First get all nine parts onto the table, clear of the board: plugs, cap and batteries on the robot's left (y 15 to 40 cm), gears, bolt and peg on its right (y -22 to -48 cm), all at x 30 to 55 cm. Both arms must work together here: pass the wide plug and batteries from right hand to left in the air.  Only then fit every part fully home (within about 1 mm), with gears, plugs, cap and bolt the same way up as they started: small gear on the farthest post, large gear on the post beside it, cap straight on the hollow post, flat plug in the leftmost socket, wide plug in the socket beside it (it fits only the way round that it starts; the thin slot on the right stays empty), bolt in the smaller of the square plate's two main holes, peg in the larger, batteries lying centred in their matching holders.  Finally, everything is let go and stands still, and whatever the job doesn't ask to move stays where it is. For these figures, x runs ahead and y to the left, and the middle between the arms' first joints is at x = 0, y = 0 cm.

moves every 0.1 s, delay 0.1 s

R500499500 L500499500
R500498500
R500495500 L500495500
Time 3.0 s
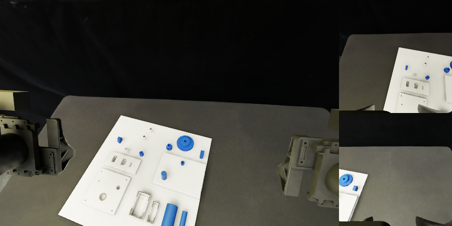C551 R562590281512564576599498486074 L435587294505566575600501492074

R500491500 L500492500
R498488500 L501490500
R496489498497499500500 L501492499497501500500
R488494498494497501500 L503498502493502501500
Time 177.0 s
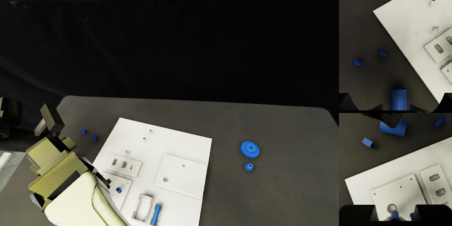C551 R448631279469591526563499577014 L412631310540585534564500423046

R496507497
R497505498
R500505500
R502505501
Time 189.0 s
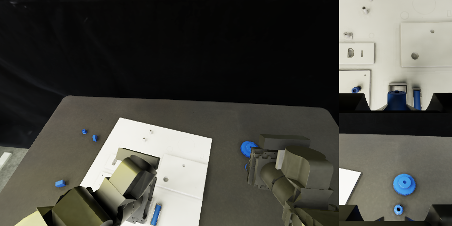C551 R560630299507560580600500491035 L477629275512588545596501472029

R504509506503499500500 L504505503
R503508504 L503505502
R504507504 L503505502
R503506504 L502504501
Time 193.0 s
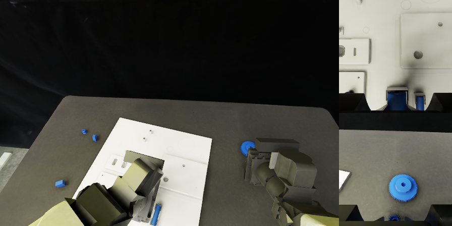C551 R562641305506558581600500493035 L478636275509591541596503472029

L501499502
L501499502
L501499502
L501499502
L501499502
L501499502
L501499502
L501499502
L501499501
hold
L501499502
L501499503502499500490
L501499502
L501499502
L501499503
L501499502
L501499502
L501499502
L501499503
L500499503
L500499503
L500499503
L500499503502500500514
L501499503501500500513
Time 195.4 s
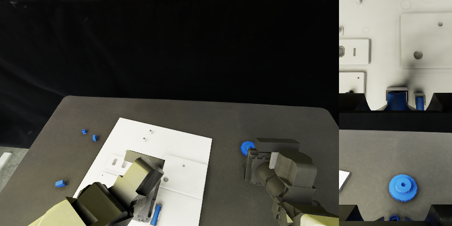C551 R562641305506558581600500493035 L478636275509591541596503472029

L501499502501500500512
hold
L497502493497501501500
L497502492496501501500
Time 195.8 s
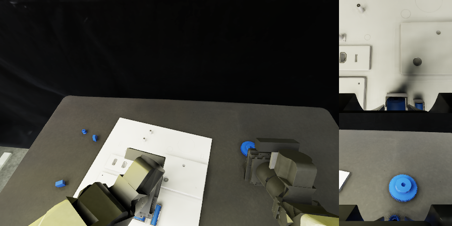C551 R562641305506558581600500493035 L479635278509589545596503473039

L497502492496501501500
L497502492497501501500
L497502493497501501500
L499501495
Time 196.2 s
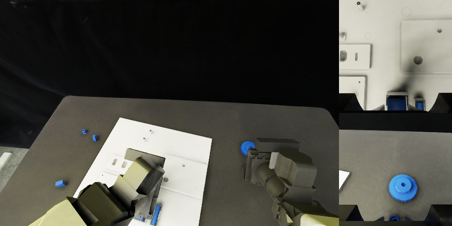C551 R562641305506558581600500493035 L478636277509589544596504473039

L499499496
L500497497
L500486499
L501476500
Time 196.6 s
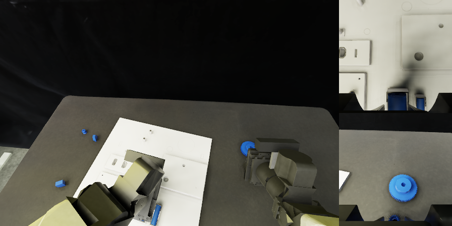C551 R562641305506558581600500493035 L477636275508591541596504473039

L501466502
L500459502
L492465508501499498500
L484474513
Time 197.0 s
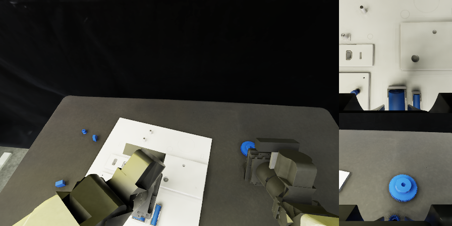C551 R562641305506558581600500493035 L478627277509590542596503473039

L473486522500497500500
L467493527500497500500
L471495528501497500500
L473496531502498500490
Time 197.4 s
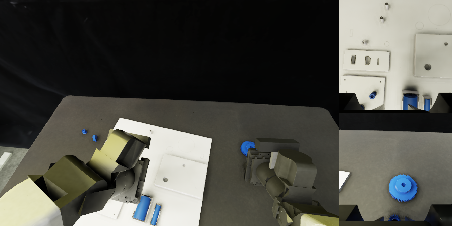C551 R562641305506558581600500493035 L468623284507591542598502480039

L475499533502499500490
L473500535501499500495
L482500526502500500505
L482499528503500499500
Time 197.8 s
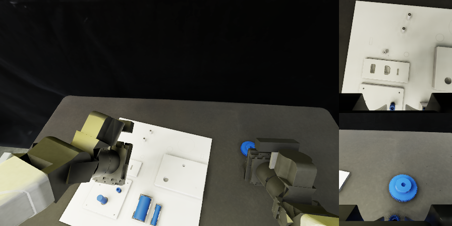C551 R562641305506558581600500493035 L459623294504591542599503485029

L480498530503500499500
L476498537503498499500
L480498531503498500500
L480499529503499500500
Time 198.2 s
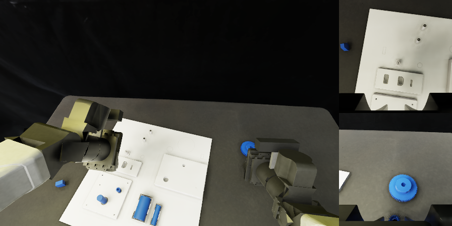C551 R562641305506558581600500493035 L453623301504591542599501488028

L480499530503499500500
L475499536503498500500
L478500528503498500500
L477500527503498500500
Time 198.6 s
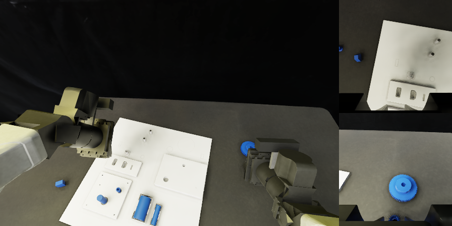C551 R562641305506558581600500493035 L445623311502590544600501493028

L477500528502499500500
L474500537503498500500
L479501527
L477505524501498501500
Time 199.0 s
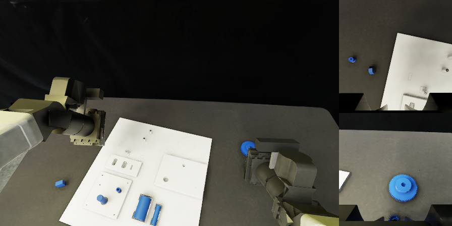C551 R562641305506558581600500493035 L438622320501588547600500496028

L477507524500498501500
L476508530501498501500
L481508521
L483511514500499501500
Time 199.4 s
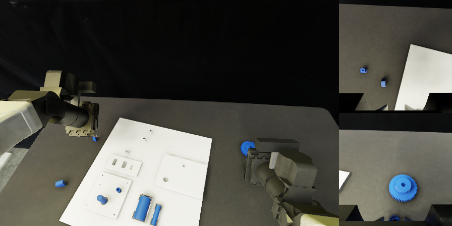C551 R562641305506558581600500493035 L431624327499588547600501500028

L488512512500499500500
L489513515
L488512515
L489510513
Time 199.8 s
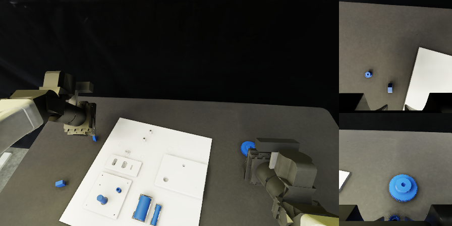C551 R562641305506558581600500493035 L428628329499589545600500501028

L492508512
L495507511503500501500
L496508512504500501500
L495509512504500501500
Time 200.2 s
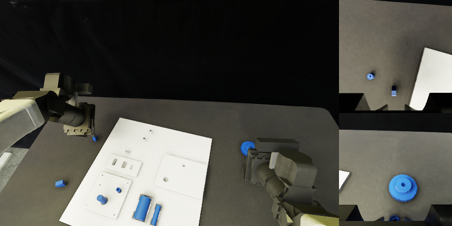C551 R562641305506558581600500493035 L427630330499589545600500501028

L495509510
L495511507
L495512505
L495512504
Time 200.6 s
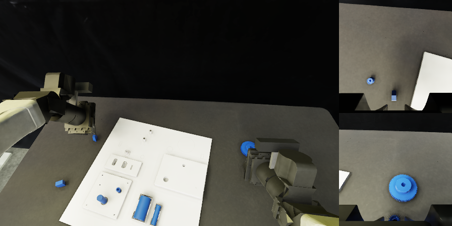C551 R562641305506558581600500493035 L427630332499588548600500501028

L495512503
L495512502
L495511501
L496511501
L495511501
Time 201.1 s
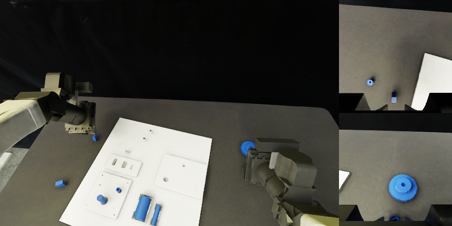C551 R562641305506558581600500493035 L427630333499588548600500501028

L496510501
L497507500
L499502501
hold
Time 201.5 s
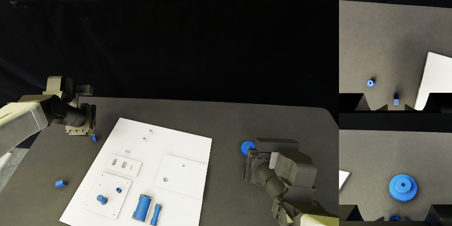C551 R562641305506558581600500493035 L426633333499588547600501501028

L500498501
L501498501
hold
hold
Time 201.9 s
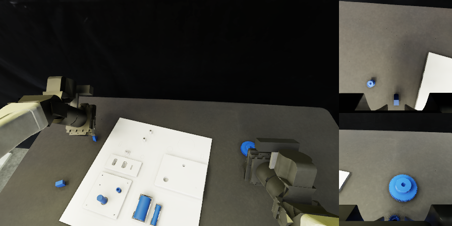C551 R562641305506558581600500493035 L426633333499588548600501501028

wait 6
L500501500
L500503501
L500506501
L500509502
L500512502499499500500
L500515501
L500515500
L500514500
